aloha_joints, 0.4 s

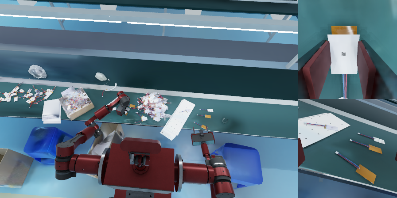R joints 74 -67 -80 -127 18 42 -8, 390 -421 121, 94 0 -35, 10 -95 29, 92. L joints -127 -90 140 -85 -28 109 55, 531 219 34, 1 1 -100, -95 31 -1, 26. Camera -136 -41 1335, 53 3 -84, 8 -100 1
[-2.218, -1.572, 2.441, -1.486, -0.496, 1.900, 0.952, 0.28, 1.289, -1.162, -1.396, -2.217, 0.307, 0.738, -0.142, 1.00]

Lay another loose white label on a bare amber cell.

[-2.215, -1.574, 2.442, -1.478, -0.493, 1.893, 0.951, 0.24, 1.289, -1.162, -1.396, -2.217, 0.307, 0.738, -0.142, 1.00]
